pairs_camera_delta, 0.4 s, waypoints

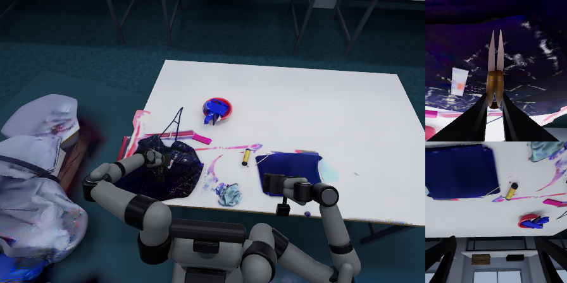R 253 155 951, 0 0 100, -100 -7 0, 89. L -266 107 1300, -4 18 98, -100 3 -4, 16. Camera 1204, 1 -55 -84

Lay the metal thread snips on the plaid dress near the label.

L: position x=+0 y=+2 z=+2 rotation rx=+0.4 ry=+0.4 rz=+0.2 grip=-16
